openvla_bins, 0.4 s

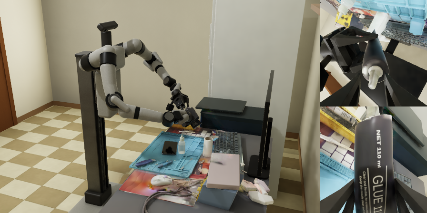R 184 73 1832, 40 18 90, 79 -57 -24, 49. L 147 4 1890, 38 66 -65, 70 25 67, 31. Camera 843, 0 -94 -34

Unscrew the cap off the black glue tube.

128 128 128 128 128 128 18 128 128 128 127 127 128 0
